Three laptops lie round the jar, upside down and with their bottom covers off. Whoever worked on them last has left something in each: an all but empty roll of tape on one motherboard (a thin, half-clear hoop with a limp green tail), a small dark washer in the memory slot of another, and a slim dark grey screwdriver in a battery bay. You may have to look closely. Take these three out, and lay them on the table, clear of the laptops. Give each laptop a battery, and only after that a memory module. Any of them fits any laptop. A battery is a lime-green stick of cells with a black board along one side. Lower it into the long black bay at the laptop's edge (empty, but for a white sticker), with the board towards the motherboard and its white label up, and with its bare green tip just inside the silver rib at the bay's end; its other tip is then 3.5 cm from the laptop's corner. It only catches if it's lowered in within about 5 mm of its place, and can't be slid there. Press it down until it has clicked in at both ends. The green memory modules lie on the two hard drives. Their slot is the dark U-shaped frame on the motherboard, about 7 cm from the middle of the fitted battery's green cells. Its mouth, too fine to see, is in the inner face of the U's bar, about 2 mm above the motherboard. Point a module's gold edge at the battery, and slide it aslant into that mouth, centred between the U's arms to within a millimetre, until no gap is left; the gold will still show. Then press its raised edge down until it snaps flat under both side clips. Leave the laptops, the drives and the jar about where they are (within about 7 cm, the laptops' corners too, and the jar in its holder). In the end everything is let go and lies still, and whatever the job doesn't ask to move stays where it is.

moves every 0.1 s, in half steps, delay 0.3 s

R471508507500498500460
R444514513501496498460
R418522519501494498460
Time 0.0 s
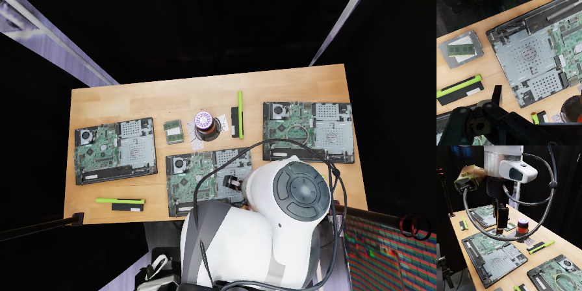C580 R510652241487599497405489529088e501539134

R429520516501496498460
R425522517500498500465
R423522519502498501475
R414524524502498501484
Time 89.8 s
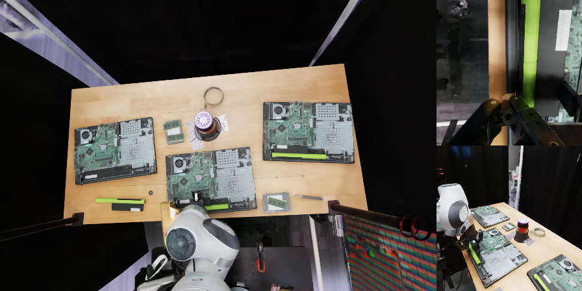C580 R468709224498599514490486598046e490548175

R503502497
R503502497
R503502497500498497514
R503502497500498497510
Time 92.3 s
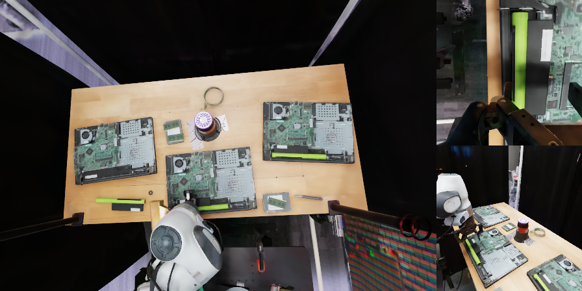C580 R463702225499599512491488599067e492543164

R428492510503510500500
R416496512503510500500
R402500514501510498500
R416502515501508498500
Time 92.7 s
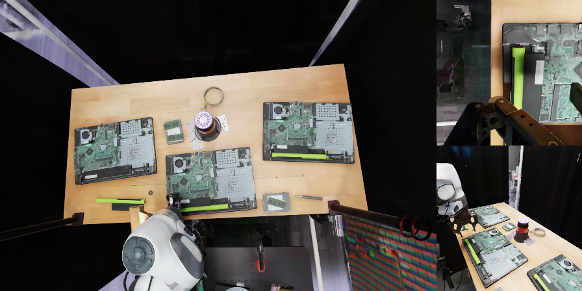C580 R451693222498599514490486599070e493541156

R412504517501508498500
R409506517501508498500
R399506517503508500500
R415504517503508500500
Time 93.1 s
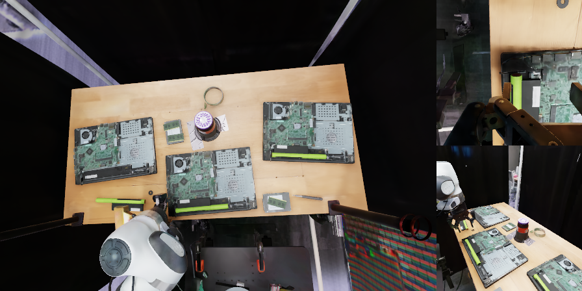C580 R441693222499599514492486599070e490542157

R410506516503508500500
R406506517503508500500
R396504517504510498500
R412504517503508500500
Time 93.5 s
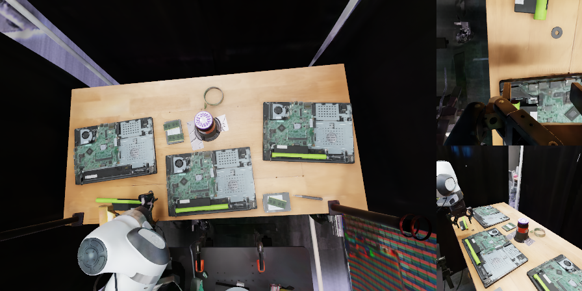C580 R428693222499599514494486599070e485544161

R409506517503508500500
R406506517503508500500
R397506520504510498500
R412506517504508498500e446526520
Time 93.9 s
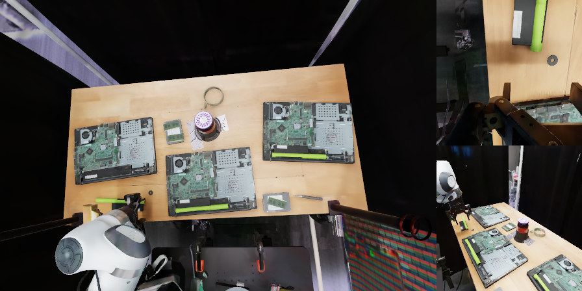C580 R416693222499599514496486599070e481546165

R406506517504508498500e439530516
R409508517503510500500
R410506516503510500500
R419506518503510500500
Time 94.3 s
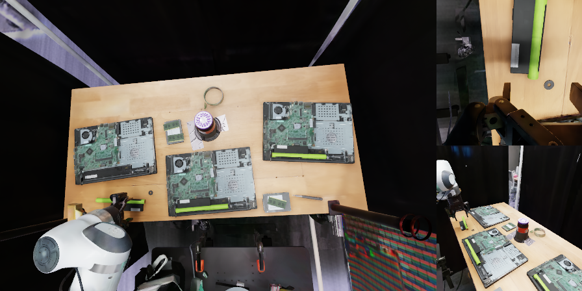C580 R404693222500599514497486599070e475549168

R436508519502510501500
R450516518502510501500e450526500
R462522517502510501500e451524495
R466526516503508500500
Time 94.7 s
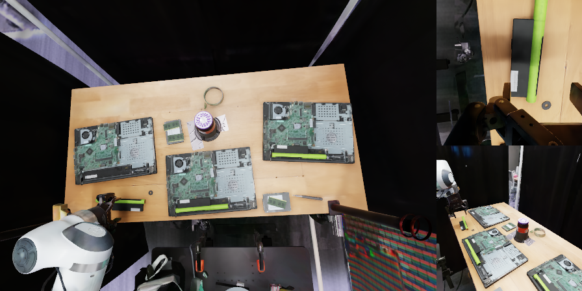C580 R394693222501599515497485599070e469552168

R466524513
R469522515
R472520518e461522493
R472520518502504504500e459522489
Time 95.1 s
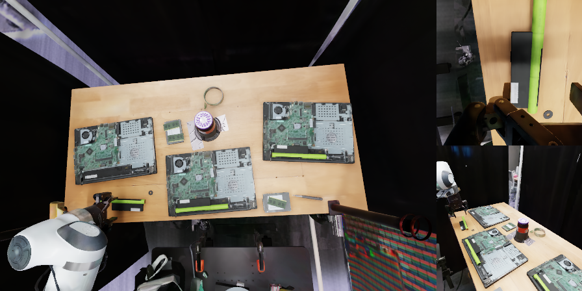C580 R390696222502599515501485599070e464554168

R469518515
R471514515
R477510517
R480508520
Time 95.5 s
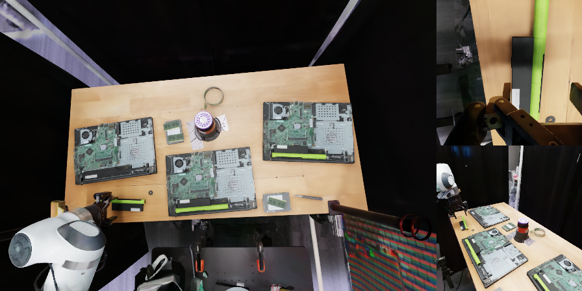C580 R388698222503599514502486599070e460556167

R483504520
R482504519
R486504514
R489504509
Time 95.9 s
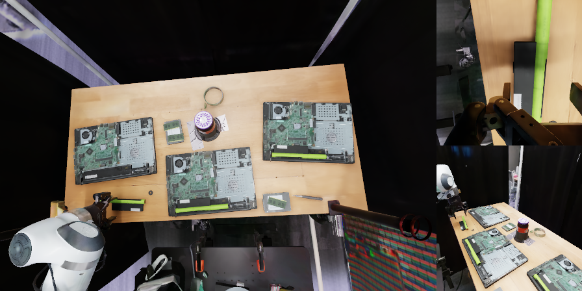C580 R387699222502599514502486599070e458557166

R495504503
hold
hold
hold
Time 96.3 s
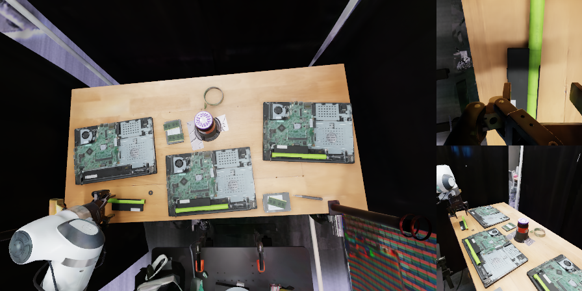C580 R385700224501599515502485599070e457558167

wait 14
R498514496
R497530495
R495542493
R494552492500498500500e457528489
R494546495e456526484
R493544496
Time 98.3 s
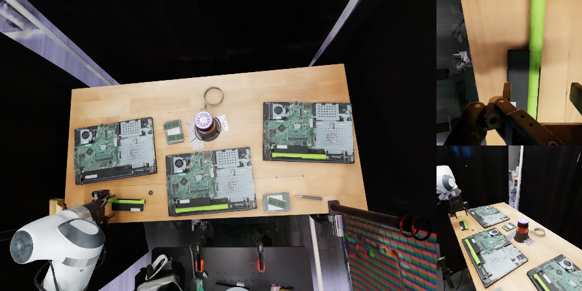C580 R385701224501599515502485599070e456558167

R493540499
R495534503
R496532507e469524490
R495530509e466524487
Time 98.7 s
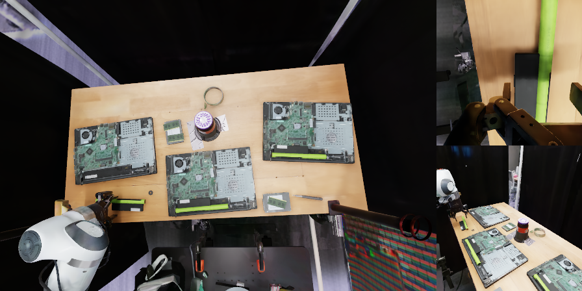C580 R384706222500599515502485599070e452561165

R492528506
R492528504
R492528506
R492524509
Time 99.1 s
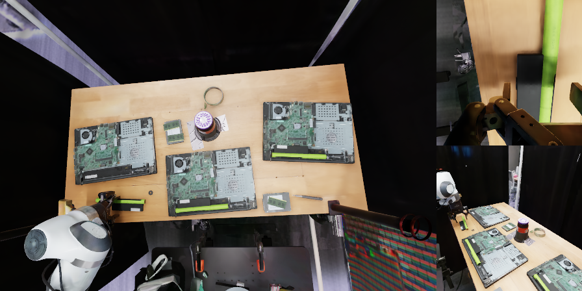C580 R385709222500599515502485599070e450562164

R492522509e475520492
R491518511e477518491
R491516508
R489514507
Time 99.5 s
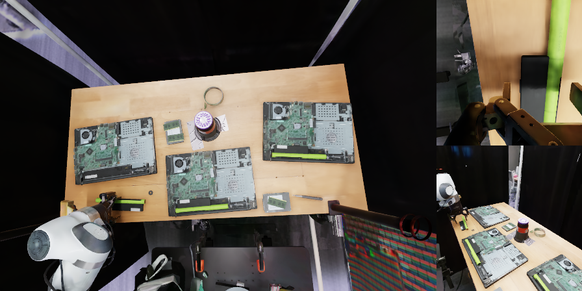C580 R385711222500599515502485599070e448563163

R491514508
R492512509
R496510507
R496506505
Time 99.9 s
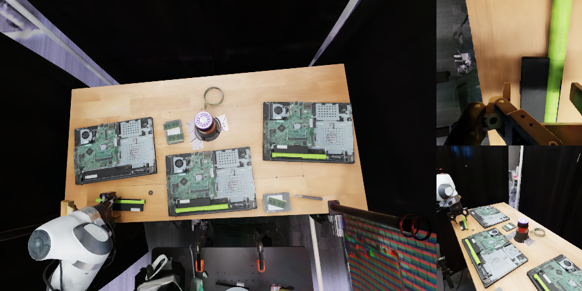C580 R385711222500599515502485599070e447564161

hold
hold
R501496498
R503496497
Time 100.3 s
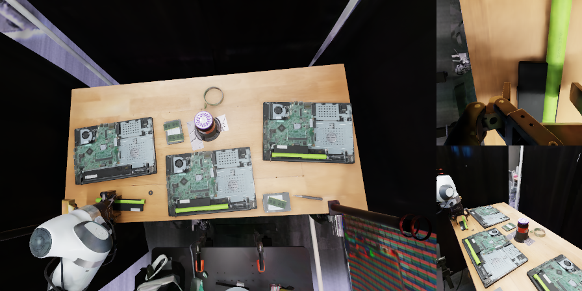C580 R384713223501599516501484599070e445566162

R503496497
R503496497
R503496497
R503496497
R503496497
R503496497
R503498497
R503498497
R503498497
R503498497
R503498497
R503498497
R504498498
R503498497
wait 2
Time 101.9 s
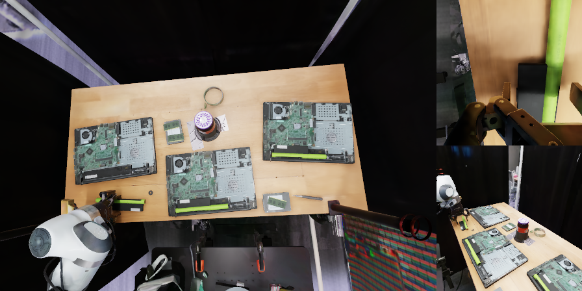C580 R383713223501599516501484599070e445566162

hold
hold
R500502500501500498461
R500502500501500498461
R500500500501500498463
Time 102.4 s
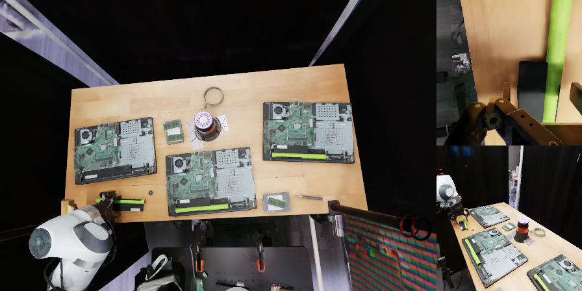C580 R384713223501599516501484599070e445566162

R502502501500500500473
R502502504500502500482
R503502503500502500485
R503502503500502500485
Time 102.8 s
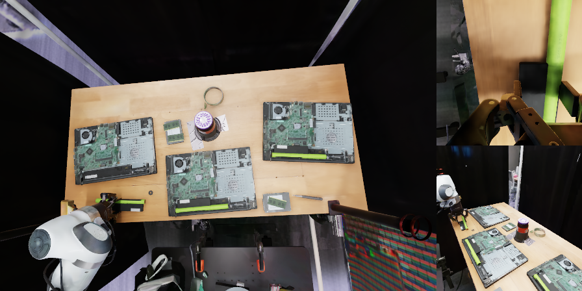C580 R384713223501599516501484599047e445566161

R502502501500502500485
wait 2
R500454503
R500408503
R497378503501494498490
R494364500501486498490
R497388500500472497490
R502420504500460494490
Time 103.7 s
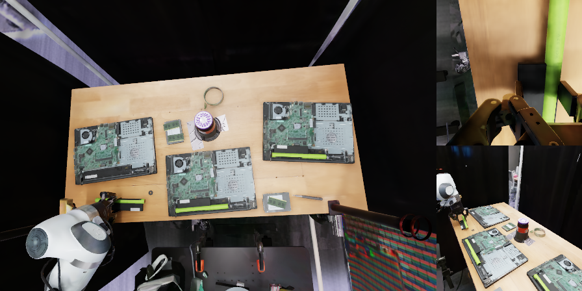C580 R384709224501599516501484599046e447564161

R504456511501448493490
R502478520502442491490
R499488523501440490490
R493488523501438490490
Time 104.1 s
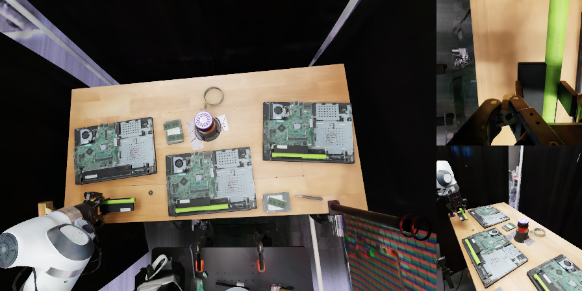C580 R383693224500599515491485598046e455556159

R488486527502438491490
R484482528502438491490
R483482530502438491490
R483484530501438490490
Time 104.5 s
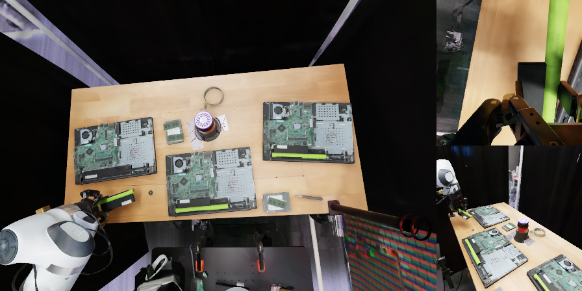C580 R384693226500599515464486592046e456556160

R481484531501436490490
R481486531502436491490
R481488534502436491490
R483490533502438491490
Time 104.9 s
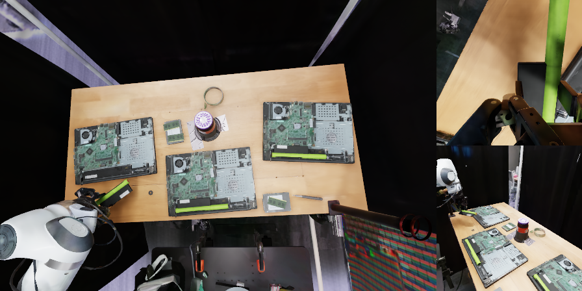C580 R383691229500599515440488579046e457556162

R481492534503438490490
R481494534503438490490
R479494534503436490490
R479496534503436490490
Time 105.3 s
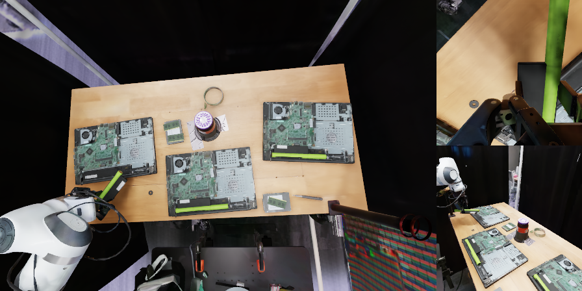C580 R383690232499599514421490561046e458556165

R479498534503438490490
R479498534502438488490
R479500534502438488490
R477500536502438491490
